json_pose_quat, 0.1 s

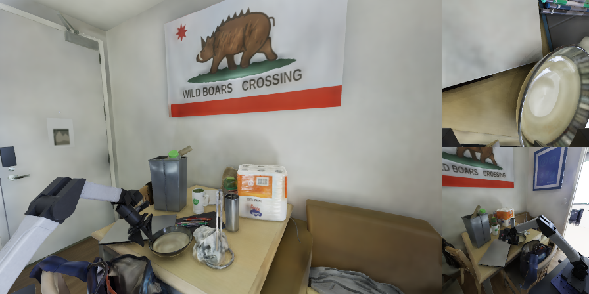R 485 84 62, 43 -37 -82, 46 -70 55, 46. Camera 70 -605 572, 82 56 -12, 56 -83 -1
{"arm": {"position": [0.485, 0.084, 0.062], "rotation": [0.254, 0.909, 0.294, 0.152], "gripper": 0.046}}

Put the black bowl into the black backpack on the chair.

{"arm": {"position": [0.508, 0.081, 0.047], "rotation": [0.246, 0.907, 0.293, 0.177], "gripper": 0.047}}
